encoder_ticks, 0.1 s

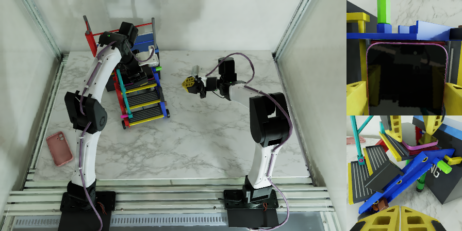R joints 13 113 72 6 -66 -41, 426 -64 165, 16 96 -24, 98 -12 14, 0. L joints -17 132 140 -78 11 55, 476 115 184, 25 -29 -93, -95 -28 -16, 72. Camera -170 -5 946, 50 -1 -87, -1 -100 1
2191,3332,2864,2117,1302,1585,0,1852,3553,3644,1156,2173,2675,72

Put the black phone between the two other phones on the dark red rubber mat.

2191,3332,2864,2117,1302,1585,0,1852,3561,3661,1148,2173,2675,88
